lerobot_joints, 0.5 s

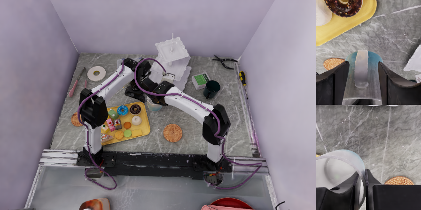R joints 52 108 95 -61 36 64, 304 -33 143, 60 -19 -78, -29 -96 0, 9. L joints -31 115 107 -81 -1 -108, 321 72 132, 2 1 -100, 97 -24 1, 46. Camera -161 -13 972, 46 1 -89, 4 -100 1
{"right_j1.pos": 52.3, "right_j2.pos": 108.1, "right_j3.pos": 94.7, "right_j4.pos": -61.0, "right_j5.pos": 35.9, "right_j6.pos": 63.9, "right_grip.pos": 10, "left_j1.pos": -31.5, "left_j2.pos": 115.3, "left_j3.pos": 106.5, "left_j4.pos": -81.1, "left_j5.pos": -0.9, "left_j6.pos": -107.5, "left_grip.pos": 51}

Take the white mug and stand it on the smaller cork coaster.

{"right_j1.pos": 52.3, "right_j2.pos": 108.1, "right_j3.pos": 94.7, "right_j4.pos": -61.0, "right_j5.pos": 35.9, "right_j6.pos": 63.9, "right_grip.pos": 0, "left_j1.pos": -31.9, "left_j2.pos": 114.0, "left_j3.pos": 104.6, "left_j4.pos": -79.5, "left_j5.pos": -1.0, "left_j6.pos": -108.2, "left_grip.pos": 51}
